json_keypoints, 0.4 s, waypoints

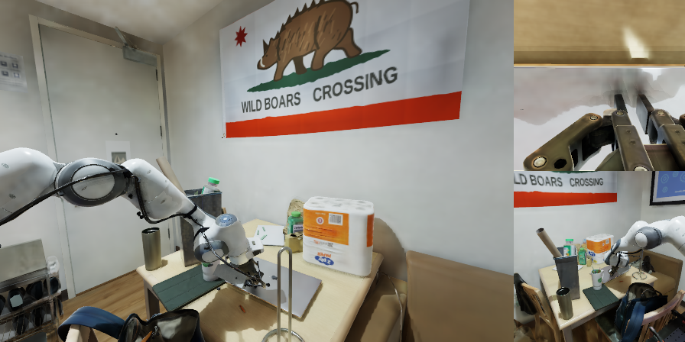R 775 -90 33, 41 4 -91, -10 99 0, 18. Camera 211 -619 582, 75 66 -12, 66 -75 -2
{"arm": {"points": [725.4, -95.7, 142.4, 777.1, -109.3, 33.3, 773.2, -71.7, 33.3]}}

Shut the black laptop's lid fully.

{"arm": {"points": [709.7, -95.4, 231.7, 764.7, -123.6, 123.3, 757.4, -55.5, 123.4]}}
